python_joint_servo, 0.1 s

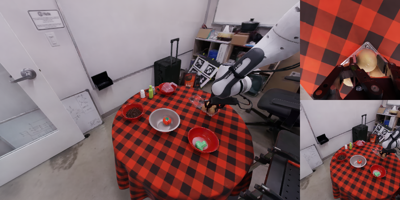R joints -24 46 -3 -114 2 160 25, 519 -264 43, -1 -1 -100, 80 60 -1, 43. Camera 359 437 644, 59 -51 -63, -68 -73 -5
arm.servo_j([-0.427, 0.795, -0.047, -1.991, 0.033, 2.792, 0.438])
arm.gripper.move(0.043)

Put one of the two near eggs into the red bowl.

arm.servo_j([-0.435, 0.758, -0.038, -2.028, 0.038, 2.794, 0.431])
arm.gripper.move(0.003)
